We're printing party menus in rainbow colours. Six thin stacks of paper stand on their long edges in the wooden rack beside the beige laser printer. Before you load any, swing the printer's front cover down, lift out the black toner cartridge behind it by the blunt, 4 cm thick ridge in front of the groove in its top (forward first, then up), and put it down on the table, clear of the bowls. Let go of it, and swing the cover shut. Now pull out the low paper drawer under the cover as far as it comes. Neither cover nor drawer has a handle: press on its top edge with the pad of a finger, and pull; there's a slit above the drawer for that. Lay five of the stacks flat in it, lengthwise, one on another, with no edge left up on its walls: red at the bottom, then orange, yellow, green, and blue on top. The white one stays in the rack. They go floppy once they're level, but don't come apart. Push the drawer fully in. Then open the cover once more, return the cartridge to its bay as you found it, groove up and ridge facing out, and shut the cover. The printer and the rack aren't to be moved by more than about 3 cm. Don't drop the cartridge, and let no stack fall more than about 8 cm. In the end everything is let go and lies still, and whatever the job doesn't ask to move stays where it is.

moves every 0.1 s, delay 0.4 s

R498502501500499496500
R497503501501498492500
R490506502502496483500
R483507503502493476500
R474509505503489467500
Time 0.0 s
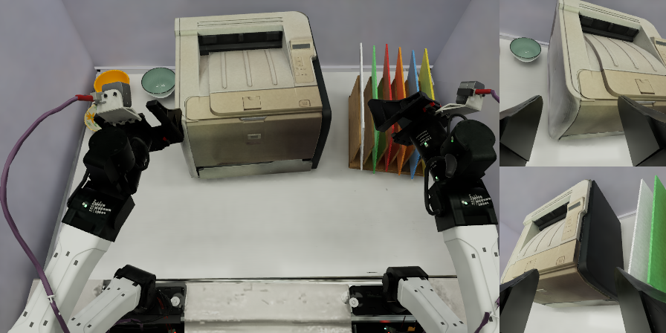C561 R573649369476502597578559519082 L457652366508508599593465495083

R471508506504487461500
R468502506507485457500
R467499505509483455500
R467500505510482454500
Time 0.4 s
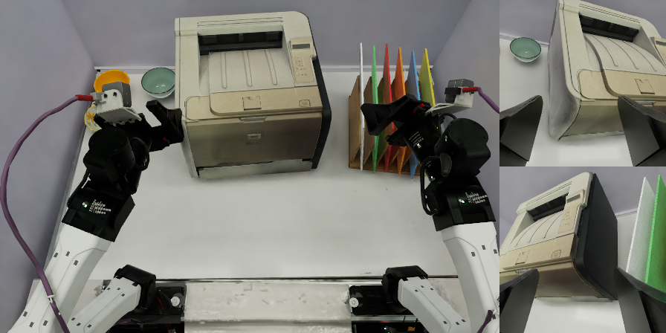C561 R569653369471506595584548523082 L457652366508508599593465495083

R468502505510482454500
R468502505511482454500
R468502505511482455500
R468504506511482455500
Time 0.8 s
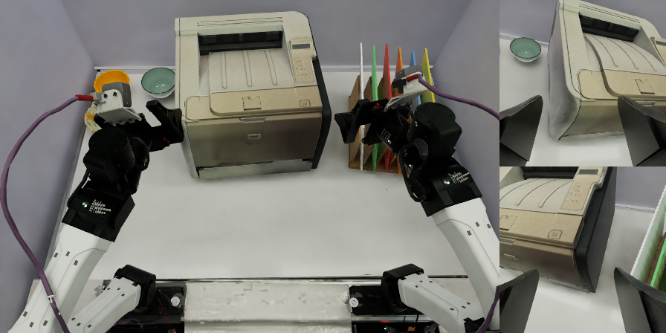C561 R557658371458518589591514540082 L457652366508508599593465495083

R469504506511482455500
R470504506511481456500
R470504505511481456500
R470504505511481456500
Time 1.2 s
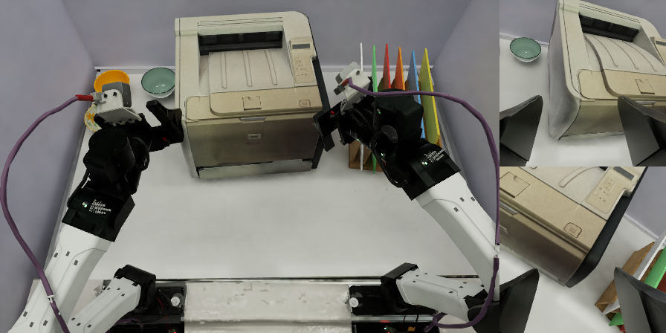C561 R544661373451532581578475558082 L457652366508508599593465495083

R469504504511480456500
R467505503510479458500
R466507502509479460500
R473510508503484471500
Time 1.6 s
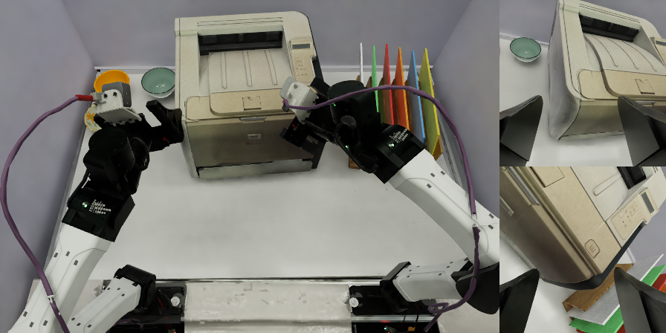C561 R532665374451547573547443568082 L457652366508508599593465495083

R480513513498489481500
R492510518496495490500
R497505517497498496500
R501498512
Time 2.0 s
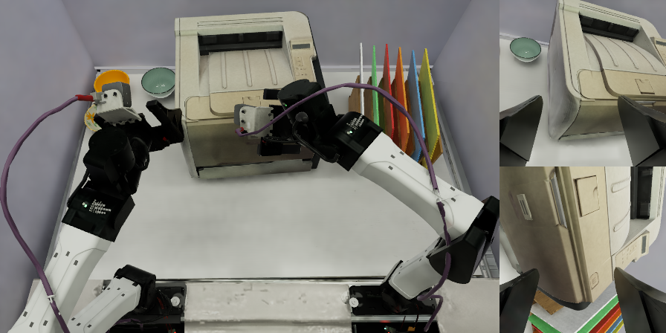C561 R519670375457561567506428569082 L457652366508508599593465495083

R500493506
R497491502
R496491501
R497491501
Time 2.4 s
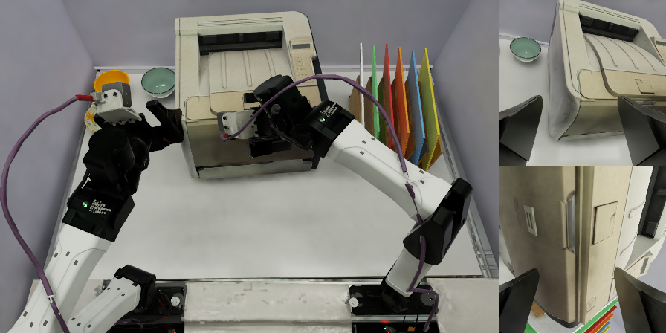C561 R515675379462568562493431572082 L457652366508508599593465495083

R497492501
R498497501
hold
R500502501
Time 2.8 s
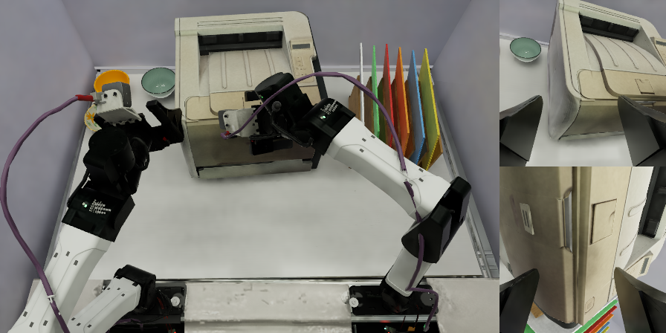C561 R515674380461568562493430572082 L457652366508508599593465495083

hold
hold
hold
hold
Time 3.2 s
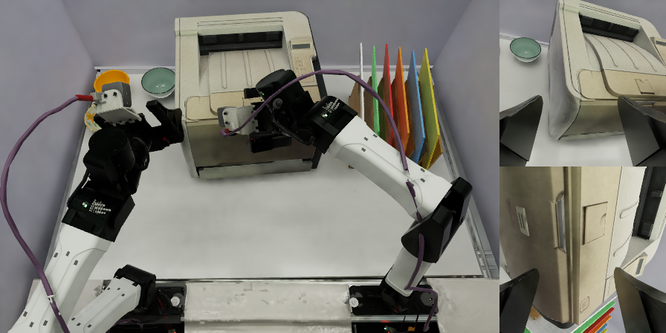C561 R515673380460567562493430571082 L457652366508508599593465495083

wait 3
R500504501499500501500
R500508503
R503516505498500501500
R505524507497500500500
R506531504496500499500
R505530500496500499500
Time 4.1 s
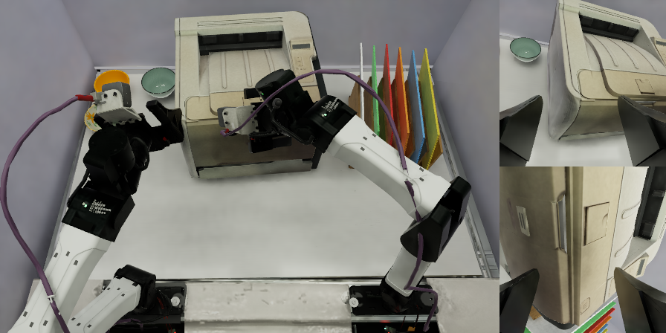C561 R515674381460568562493431572082 L457652366508508599593465495083

R504529496495500497500
R506528493494500496500
R510537485489500493500
R513546479484500490500
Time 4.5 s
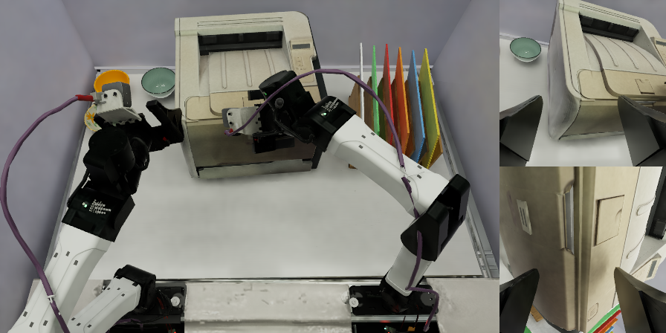C561 R518680382462571560492434574082 L457652366508508599593465495083

R516555473480499488500
R519563467476499485500
R519565460476498485500
R519567453475496485500
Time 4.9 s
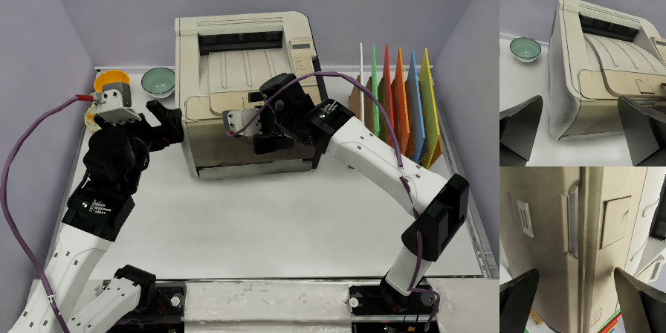C561 R517680383462570560493433573082 L457652366508508599593465495083

R517563455486498486500 L503502500499502504500
R517558459496500487500 L507504501498505508500
R519558452505500487500 L515507502496510516500
R520558448510501486500 L522510504495515522500
R522566445513500485500 L534509505494522530500
R523572447514501483500 L540506506494527534500
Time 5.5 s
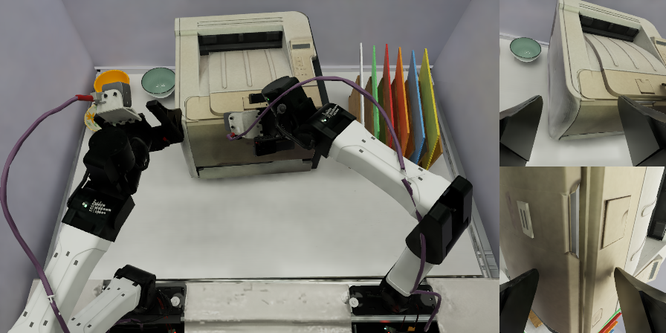C561 R517681382460566563494429570082 L457653366508508599594465495083

R525579454512501481500 L544504506495530537500
R527584460510502479500 L544506506495532539500
R528580466510504480500 L543509505495533539500
R528576469511506482500 L542510504495534539500
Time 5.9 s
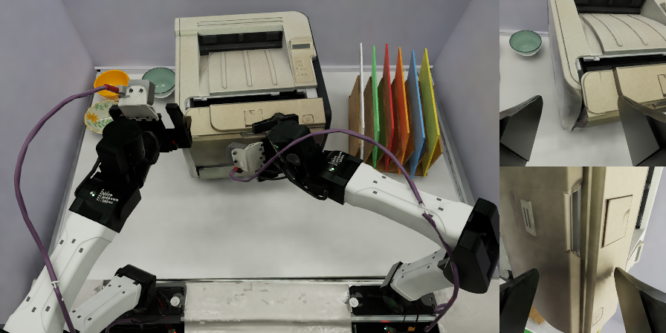C561 R519682369458544579495412546082 L464659369520521596598488483083

R527573467510507486500 L541509503496534538494
R527569466511507490500 L541511503496535538494
R525569469506507490500 L540514502495535538494
R524568473503506489500 L538515502495535538500
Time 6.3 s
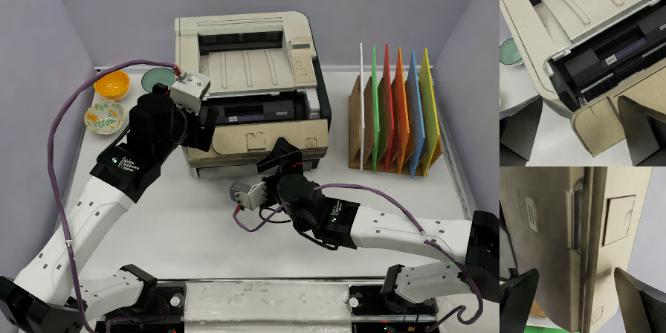C561 R520687359458526587496404526082 L476664372534538586589517458083

R523562482498505487500 L538516502496535537500
R522558488496503484500 L538517502496536536500
R522551495494502484500 L537516506496532528500
R521548499494502483500 L536515510497528521500
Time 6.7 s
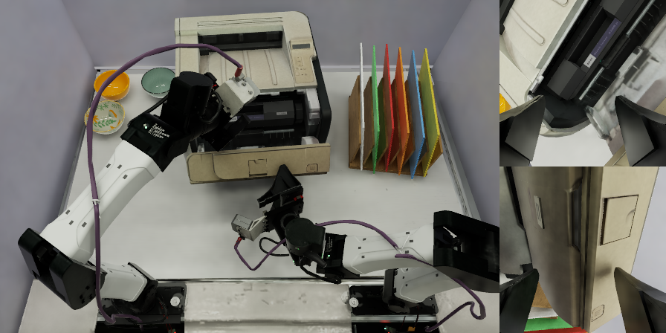C561 R521695348459510591499401511082 L489668376541557571561541432076

R521545501493502484500 L522521513494519511500
R521544501493502484500 L511525514491511504500
R521544501493502483500 L502521513491505500500
R521544501493502483500 L498513513493502499500
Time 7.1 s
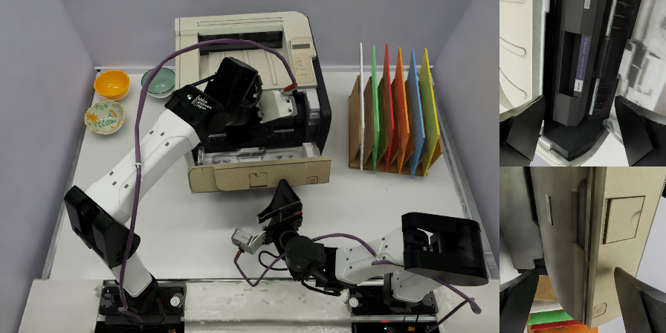C561 R521701344460508591499400508082 L503675381539575554518551416076

R521544501493503483500 L497502509496501498500
R521544501493503483500 L500495504498502497500
R521544501493503483500 L502493500499502497500
R521544501493502483500 L502493500499502497500
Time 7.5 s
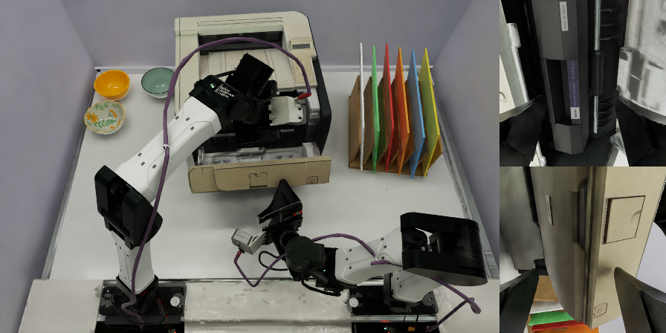C561 R521701344460507591499400508082 L506684384538581545508545411076

R521544501493503483500 L501493500499502498500
R521544501493503483500 L501493500499502498500
R521544501493502483500 L500494501
R521544501493502483500
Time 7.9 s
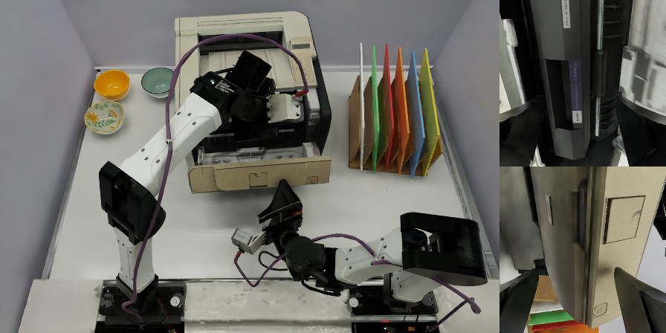C561 R521701344460507591499400508082 L506686386538582543509544410076

R521544501493503483500
R521544501493502483500 L500502499
R521544501493503483500
R521544501493502483500
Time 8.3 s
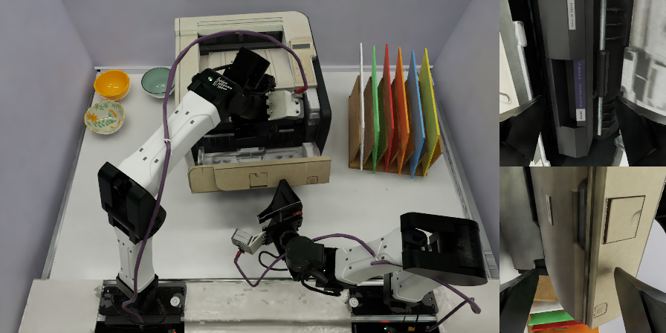C561 R521701344460507591499400508082 L506683386540581543508543410076

R521544501493502483500
R521544501493503483500 L500500504
R521544501493502483500 L500502507
R521544501493502483500 L499503512501500499500
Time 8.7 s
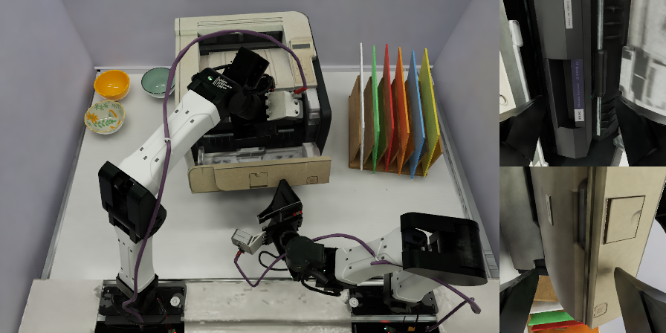C561 R521701344460507591499400508082 L506684386540582542508542410076

R521544501493503483500 L498505516
R521544501493503483500 L498506518502499499500
R521544501493503483500 L501506518503499498500
R521544501493502483500 L503509514504500498500
R521544501493502483500 L504513512504500498500
R521544501493503483500 L502518512503500498500
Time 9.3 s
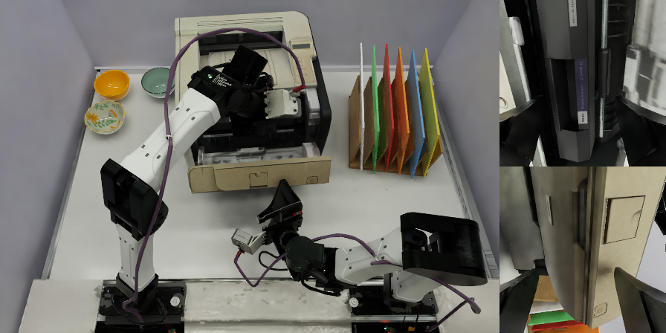C561 R521701344460507591499400508082 L505686389539582541508541409076

R521544501493503483500 L501518513504499499500
R521544501493503483500 L499514512504499498495
R521544501493502483500 L498513512504499499495
R521544501493502483500 L494519504496498501491
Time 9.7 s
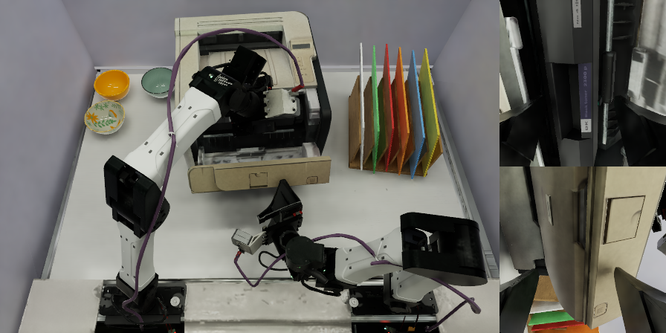C561 R521701344460507591499400508082 L505689390540582540508541409075

R521544501493502483500 L489525495488498504495
R521544501493502483500 L488527493485498505491
R521544501493502483500 L487530490482498506494
R521544501493502483500 L488528494484497505490
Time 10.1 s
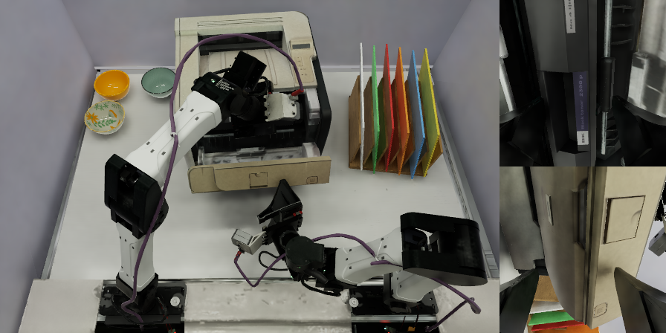C561 R521701344460507591499400508082 L506692391541582541508541409069

R521544501493503483500 L489526496487497505494
R521544501493503483500 L490527496489497505463
R521544501493502483500 L490528495489498505467
R521544501493503483500 L490528493489498505472
